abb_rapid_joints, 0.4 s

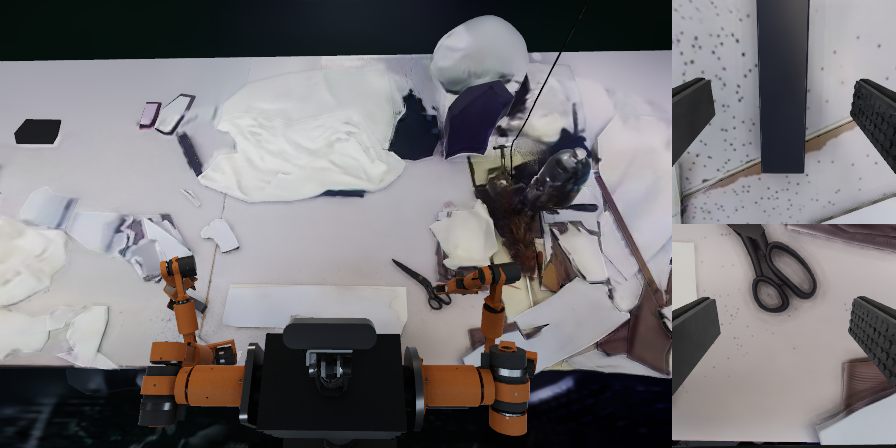R joints 121 -67 -84 -117 30 134 9, 367 -393 169, 24 3 -97, 0 -100 -3, 72. L joints -100 -87 78 -111 8 114 -48, 392 578 58, 8 16 -98, 89 -45 0, 73. Camera -143 -28 1472, 52 2 -85, 0 -100 -2
T_ROB_R: MoveAbsJ [121.3,-67.4,-83.7,-116.9,30.0,134.2,8.6], vmax, fine, tool0;
T_ROB_R: g_MoveTo 71.9;
T_ROB_L: MoveAbsJ [-99.8,-87.3,77.9,-110.8,7.8,114.3,-47.6], vmax, fine, tool0;
T_ROB_L: g_MoveTo 72.6;

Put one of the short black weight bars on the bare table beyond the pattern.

T_ROB_L: MoveAbsJ [-98.9,-87.1,77.1,-107.4,7.3,110.1,-48.0], vmax, fine, tool0;
T_ROB_L: g_MoveTo 65.3;
